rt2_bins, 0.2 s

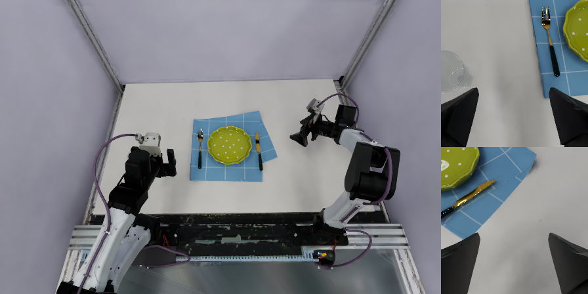R 405 -268 111, 54 75 -39, 81 -59 -2, 88. L 237 263 176, 87 -10 -48, -10 -99 2, 88. Camera -162 26 955, 50 3 -87, 0 -100 -3

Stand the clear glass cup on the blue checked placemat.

0 128 128 128 128 128 128 0 124 151 127 128 126 126 1
